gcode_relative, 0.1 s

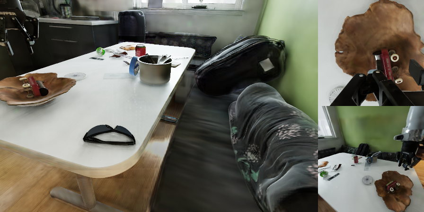R 402 157 183, 0 1 -100, -94 34 0, 46. Camera 280 -503 309, 67 55 -50, 65 -76 4

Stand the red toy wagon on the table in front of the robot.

G91 G1 X0.9 Y3.3 Z-1.6 A0.0 B-0.2 C0.9 S46.0
